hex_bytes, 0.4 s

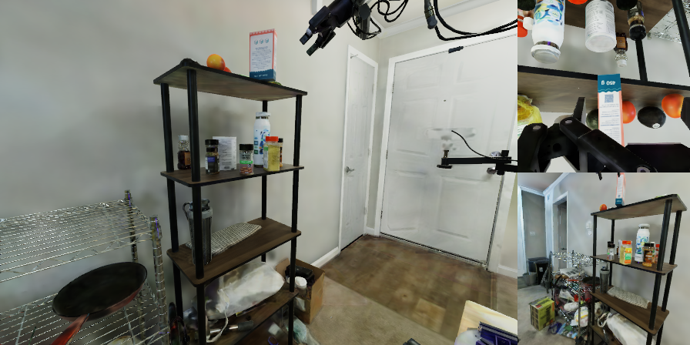R 150 -285 753, -69 65 31, -44 -4 -90, 88. Camera 149, 0 17 98, 100 -1 0

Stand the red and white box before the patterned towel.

6AF7AE87A7DE75B7CC000
